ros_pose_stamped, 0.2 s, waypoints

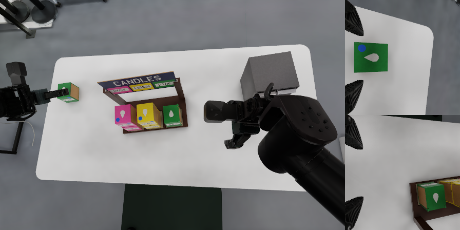R 431 -264 168, -1 31 -95, 100 0 -1, 81. L 592 424 96, 46 5 -88, 13 -99 1, 78. Camera 305 -201 861, 24 16 -96, 4 -99 -15
right_pose: {position: {x: 0.4312, y: -0.2640, z: 0.1676}, orientation: {x: -0.698, y: -0.699, z: -0.107, w: 0.112}}
right_gripper: {position: 0.0811}
left_pose: {position: {x: 0.5924, y: 0.4242, z: 0.0956}, orientation: {x: -0.969, y: -0.064, z: -0.240, w: 0.012}}
left_gripper: {position: 0.0782}

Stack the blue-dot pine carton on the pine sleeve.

right_pose: {position: {x: 0.4314, y: -0.2642, z: 0.1676}, orientation: {x: -0.698, y: -0.699, z: -0.107, w: 0.112}}
right_gripper: {position: 0.0808}
left_pose: {position: {x: 0.5995, y: 0.4262, z: 0.0817}, orientation: {x: -0.969, y: -0.064, z: -0.240, w: 0.013}}
left_gripper: {position: 0.0780}
